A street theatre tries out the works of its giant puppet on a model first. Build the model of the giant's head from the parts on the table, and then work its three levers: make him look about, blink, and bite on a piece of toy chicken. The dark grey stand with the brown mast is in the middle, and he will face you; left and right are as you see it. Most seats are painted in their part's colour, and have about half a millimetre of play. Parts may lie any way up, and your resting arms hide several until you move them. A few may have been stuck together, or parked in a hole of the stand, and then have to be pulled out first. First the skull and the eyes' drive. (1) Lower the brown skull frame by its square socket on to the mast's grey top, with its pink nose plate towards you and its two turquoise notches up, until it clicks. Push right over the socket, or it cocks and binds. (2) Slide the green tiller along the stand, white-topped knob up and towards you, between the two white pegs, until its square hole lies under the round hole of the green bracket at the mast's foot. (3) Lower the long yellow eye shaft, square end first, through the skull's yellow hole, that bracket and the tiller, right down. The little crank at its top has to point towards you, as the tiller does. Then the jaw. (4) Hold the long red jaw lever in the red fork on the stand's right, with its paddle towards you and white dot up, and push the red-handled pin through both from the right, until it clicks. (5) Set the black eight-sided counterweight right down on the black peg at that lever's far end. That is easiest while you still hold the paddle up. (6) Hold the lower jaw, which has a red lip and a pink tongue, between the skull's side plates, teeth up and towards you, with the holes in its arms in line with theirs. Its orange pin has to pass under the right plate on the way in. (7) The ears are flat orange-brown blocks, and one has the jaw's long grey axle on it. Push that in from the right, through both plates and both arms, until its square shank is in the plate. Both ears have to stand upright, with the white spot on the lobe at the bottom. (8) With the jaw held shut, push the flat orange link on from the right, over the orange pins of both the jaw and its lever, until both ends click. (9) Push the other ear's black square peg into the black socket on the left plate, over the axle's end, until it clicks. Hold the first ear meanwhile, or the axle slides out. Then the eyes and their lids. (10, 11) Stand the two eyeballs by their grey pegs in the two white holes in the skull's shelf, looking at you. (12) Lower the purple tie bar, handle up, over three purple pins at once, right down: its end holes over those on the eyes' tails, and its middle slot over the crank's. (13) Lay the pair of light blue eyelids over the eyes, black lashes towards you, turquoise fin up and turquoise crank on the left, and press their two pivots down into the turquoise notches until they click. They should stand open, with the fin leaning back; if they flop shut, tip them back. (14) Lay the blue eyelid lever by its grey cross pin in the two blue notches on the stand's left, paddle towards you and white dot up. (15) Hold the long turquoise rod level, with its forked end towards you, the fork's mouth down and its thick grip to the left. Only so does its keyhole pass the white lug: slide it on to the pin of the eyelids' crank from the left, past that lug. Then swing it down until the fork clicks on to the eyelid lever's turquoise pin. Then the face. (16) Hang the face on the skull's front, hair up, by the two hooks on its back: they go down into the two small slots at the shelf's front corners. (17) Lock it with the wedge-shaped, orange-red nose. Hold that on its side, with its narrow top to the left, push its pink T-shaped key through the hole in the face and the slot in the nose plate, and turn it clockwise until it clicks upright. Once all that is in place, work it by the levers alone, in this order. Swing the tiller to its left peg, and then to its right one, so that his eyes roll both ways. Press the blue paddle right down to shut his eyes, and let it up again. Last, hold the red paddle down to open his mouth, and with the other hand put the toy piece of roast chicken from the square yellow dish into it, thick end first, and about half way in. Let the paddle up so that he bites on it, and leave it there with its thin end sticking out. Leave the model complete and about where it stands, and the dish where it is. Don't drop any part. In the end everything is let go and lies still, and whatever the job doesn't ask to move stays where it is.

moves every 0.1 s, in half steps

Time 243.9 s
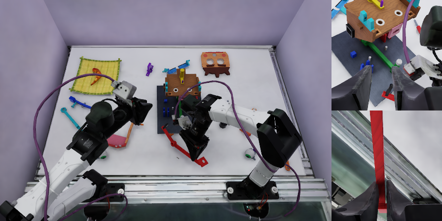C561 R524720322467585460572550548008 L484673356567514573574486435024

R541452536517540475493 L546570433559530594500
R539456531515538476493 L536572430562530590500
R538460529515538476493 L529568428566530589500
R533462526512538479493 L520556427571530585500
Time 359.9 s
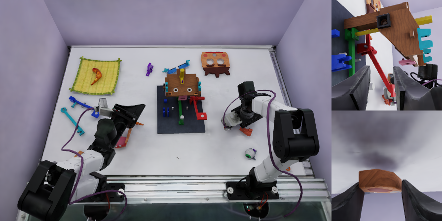C561 R600733379528593523458490590040 L474700370540507591529405494027

R472400493519546523490
R457390494524558532490
R439376490530570542490
R430364483533576552490
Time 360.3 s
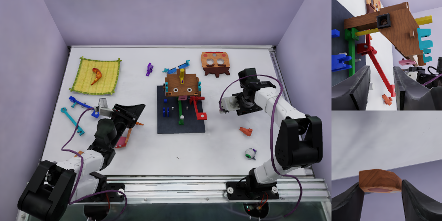C561 R594715383523592532485470594040 L474700370540507591529405494027

R423356470537580561490
R419352463537582567490
R417366470536580576490
R417380483536576583490
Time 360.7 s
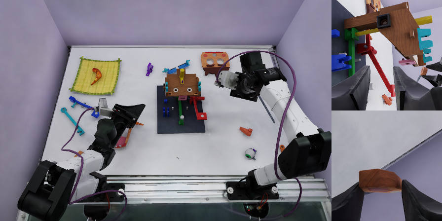C561 R584694383512588547524452584040 L474700370540507591529405494027

R426416514532572590490
R434440541531568593490
R453474583530566595490
R469498622532564595490
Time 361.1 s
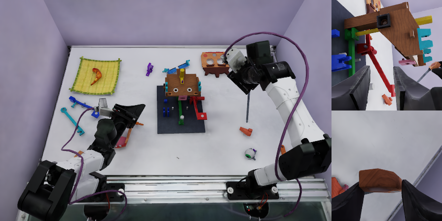C561 R575683385498581559568458560040 L474700370540507591529405494027

R493522651532560595490
R506530664533556592490
R517528660535548592490
R527528652536544589490
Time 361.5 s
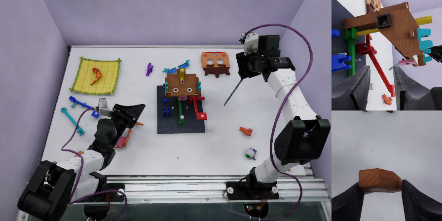C561 R579689406490571570595486528040 L474700370540507591529405494027

R541528638537538586490
R550524629539534584490
R561524604539528579490
R566520585540522577490
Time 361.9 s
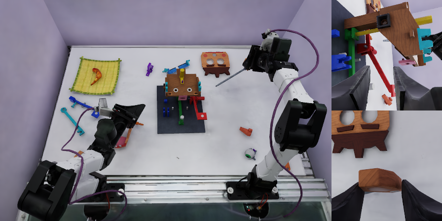C561 R591699425485555582597525501040 L474700370540507591529405494027

R558532537537516567490
R547540500535512562490
R519546453527506552490
R500542428524502544490
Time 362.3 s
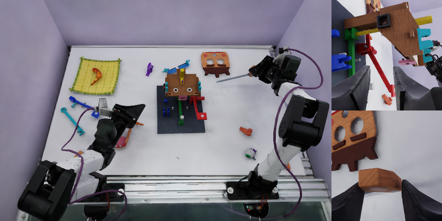C561 R601710424483546587586550491040 L474700370540507591529405494027

R486522420525498534490
R481494422528496526490
R479472429532496518490
R479470429531496516490
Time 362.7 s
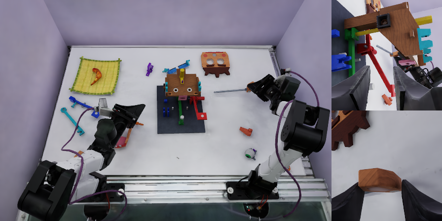C561 R599722408479542589574565487040 L474700370540507591529405494027

R478482432526496514490
R479490435523496511490
R483502459519494506490
R485510476516492503490
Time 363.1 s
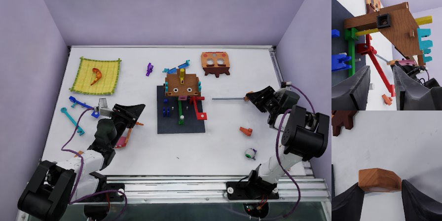C561 R597726398478537590569571487040 L474700370540507591529405494027

R491498493515492499490
R492500494512492498490
R492500490508494499490
R492498490508494499490
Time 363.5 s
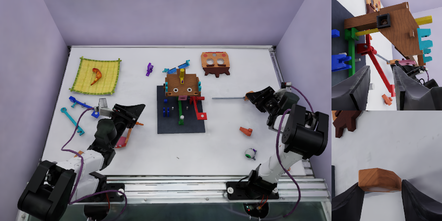C561 R597726399478535591569571489040 L474700370540507591529405494027

R492500490506494500490
R492500490506494500490
R492502490504494501490
R494498494504494499490
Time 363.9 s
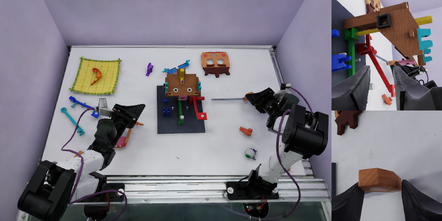C561 R597726398477533591569572492040 L474700370540507591529405494027

R497496499
R498496501
hold
hold
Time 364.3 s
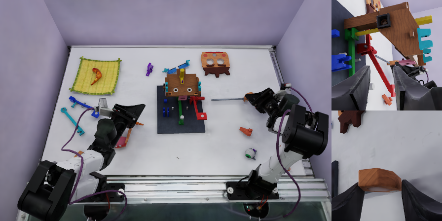C561 R596726398475532591569572494040 L474700370540507591529405494027

hold
R503502503501502497490
R504504505504502499490
R504508505
R503514503
R500516500
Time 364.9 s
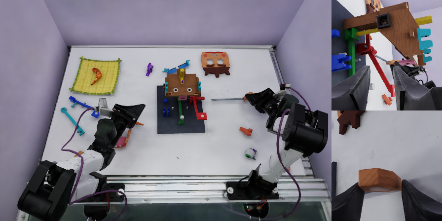C561 R596727398475531592570572495040 L474700370540507591529405494027

R500516500
R502516499
R502518499
R500518500
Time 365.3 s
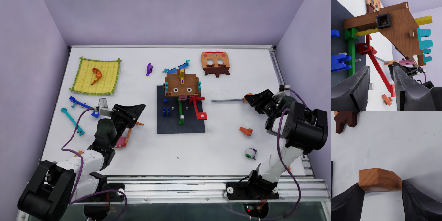C561 R596729398475530592570572495040 L474700370540507591529405494027

R499520498
R500514500
R500508500
R502504499
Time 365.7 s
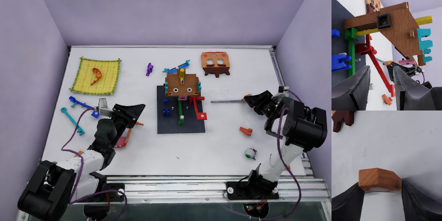C561 R596730398475530592570572495040 L474700370540507591529405494027

R500504500
R500504500
R499506498
R499506498
R499506498
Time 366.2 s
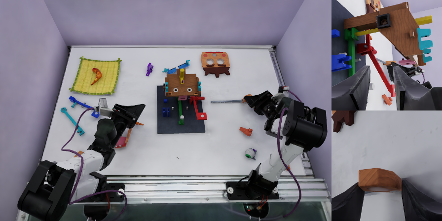C561 R596730398475530592570571496040 L474700370540507591529405494027

R502504499
R502504499
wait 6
R500504500496502501518
R500504500496502501518
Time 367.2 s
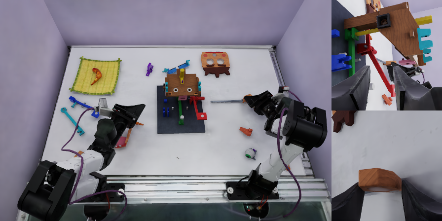C561 R596730398476530592570572495047 L474700370540507591529405494027

R500502500498502501518
hold
hold
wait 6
R498496475498496501500 L484520508493500522500
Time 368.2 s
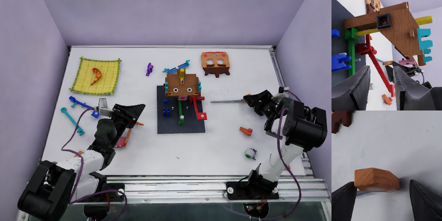C561 R597731398477531592569572493057 L474700370540507591529405495027

R498494452496494501500 L470540517485500546500
R509484429496494501500 L432508535489494564500
R516474415 L404460553497490573500
R522476424496500499500 L378420544501488580500
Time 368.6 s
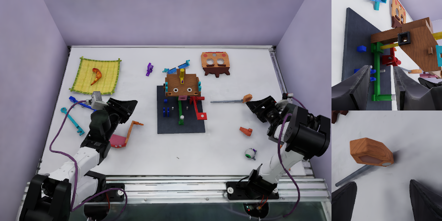C561 R599730388478534591567574489057 L462697376530517594551414499027

R518480436493504498500 L366412525499488587500
R473474467490498497500 L366422495490488595500
R436468487486492497500 L365430480481488602500
R395446497487486492500 L374418469478488604500
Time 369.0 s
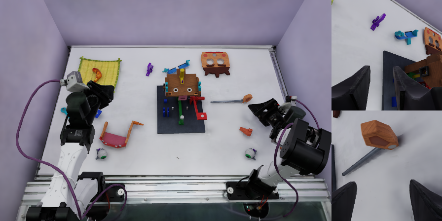C561 R598726383479537591567573486057 L444680379513520597577436503027

R371434495488484490500 L377404465476488604500
R373424478488488490500 L391404456475488596500
R382422466490494489500 L395412451475486590500
R396426446489496487500 L417444453474488571500
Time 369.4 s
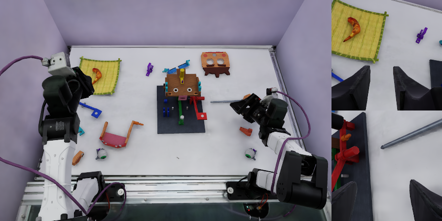C561 R572714378468541585573568495057 L426659374494525597597479511027

R403428431489496487500 L435466460477490555500
R411428411492490484468 L458488472481494535500
R414426397495482480468 L473496484487496522500
R416406420496470472476 L482498492492496513500
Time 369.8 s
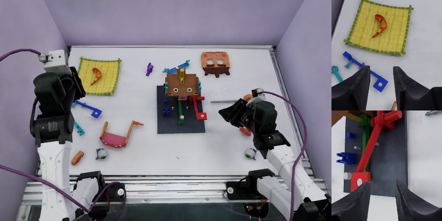C561 R553702364460543581577563505026 L421656369488531594599496514027

R417386447494462466500 L486494497495496510500
R413378495493454456500 L487488498498496507500
R409394524490448448500 L487486500500496506500
R398422535490442444500 L490486501
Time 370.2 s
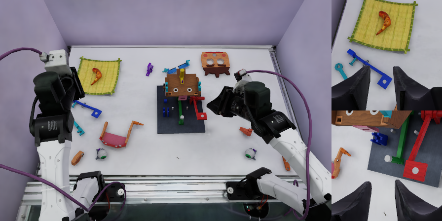C561 R536682363448552568583551524025 L420656369486532594599499515027

R391434533493438445500 L494488500
R378448521497432446500 L496494499
R371448512501428451500 L497496499
R363474502504424452500
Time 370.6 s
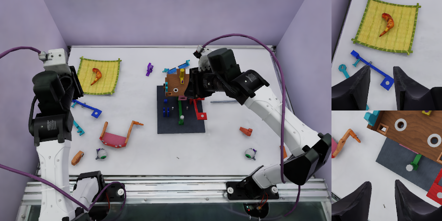C561 R514673370443567547580533550025 L420655369485531594599501516027

R362500490502424453500
R363524475505424456500
R363532466507424461500
R359542463516432473500
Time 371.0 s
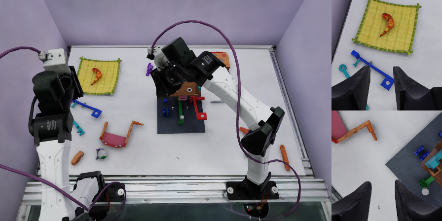C561 R488677369443577528562518576025 L420655369485531594599501516027

R356546465520438484500
R365562461521450493500
R366564463523462500500
R383570465524474506500
